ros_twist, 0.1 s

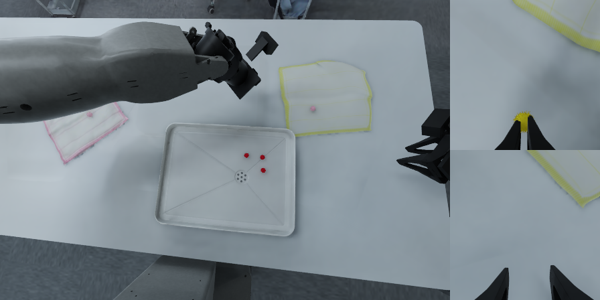R 419 -523 118, 18 24 -95, 79 -61 -1, 34. L 610 -157 78, 30 -36 -88, -77 -63 0, 5. Camera 323 -145 541, 19 8 -98, 8 -99 -7

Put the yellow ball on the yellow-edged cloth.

right_twist: {linear: {x: 0.000, y: 0.000, z: 0.000}, angular: {x: 0.00, y: 0.00, z: 0.00}}
right_gripper: {position: 0.034}
left_twist: {linear: {x: 0.030, y: -0.145, z: 0.007}, angular: {x: -0.11, y: -0.10, z: 0.05}}
left_gripper: {position: 0.000}
